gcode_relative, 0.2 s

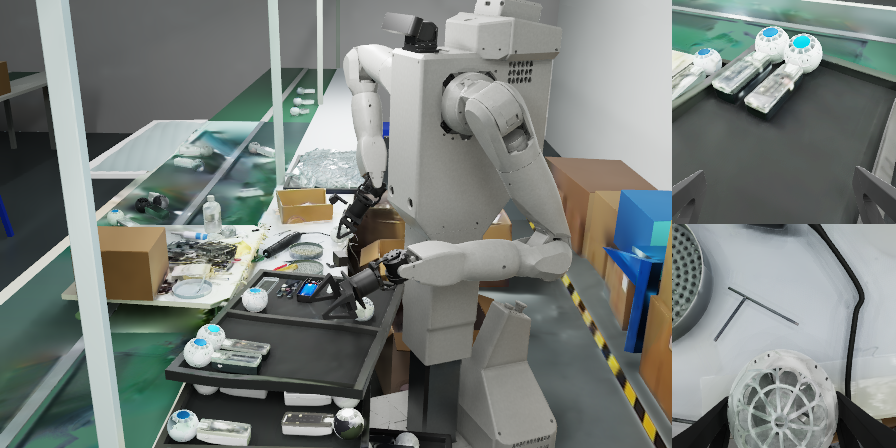R 123 -496 43, 49 -27 -83, -50 -87 -1, 62. L 455 241 163, 93 -2 -36, -3 -100 -1, 89. Camera 936 1632 907, -33 -88 -34, -94 35 0

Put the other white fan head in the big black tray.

T1 G91 G1 X17.9 Y26.6 Z22.8 A-0.1 B-0.1 C4.3 S48.4
